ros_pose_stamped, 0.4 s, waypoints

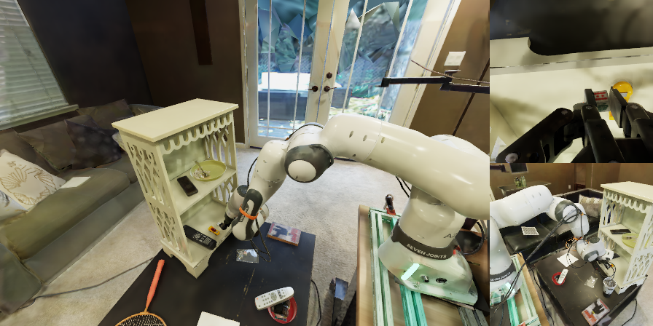R 697 -46 144, 42 -10 -90, 25 97 0, 18. Camera 255 544 967, 40 -76 -52, -89 -44 -4
pose: {position: {x: 0.6968, y: -0.0463, z: 0.1435}, orientation: {x: 0.124, y: 0.967, z: -0.026, w: 0.219}}
gripper: {position: 0.0176}

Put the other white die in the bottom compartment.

pose: {position: {x: 0.7392, y: -0.0596, z: 0.1216}, orientation: {x: 0.129, y: 0.964, z: -0.031, w: 0.230}}
gripper: {position: 0.0000}
